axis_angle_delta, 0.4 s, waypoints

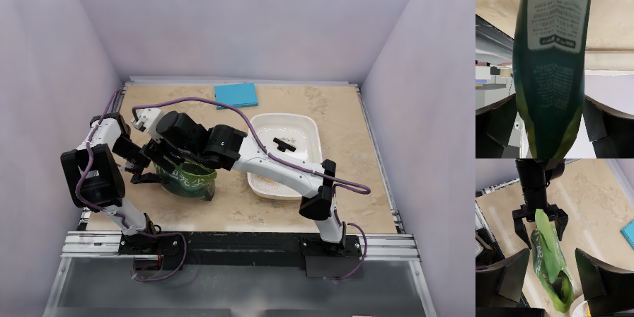R 194 202 317, 47 70 -54, 87 -47 15, 70. L 212 237 149, -18 -66 -73, 98 -21 -5, 88. Camera -179 9 929, 49 0 -87, 1 -100 0

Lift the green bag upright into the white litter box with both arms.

right position: 0.3 1.1 -1.6; rotation: -0.63 0.58 0.52 1.1; gripper: 7.0
left position: 0.0 0.0 0.0; rotation: 0.66 -0.69 -0.30 0.1; gripper: 8.8
